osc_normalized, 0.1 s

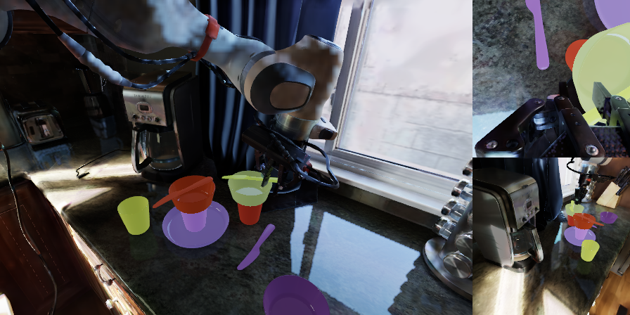R 640 -148 142, 1 23 -97, 0 97 23, 32. Camera 204 -396 487, 68 57 -47, 64 -77 0

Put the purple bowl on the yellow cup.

[-0.074, -0.053, 0.004, -0.057, 0.003, -0.003, 0.27]
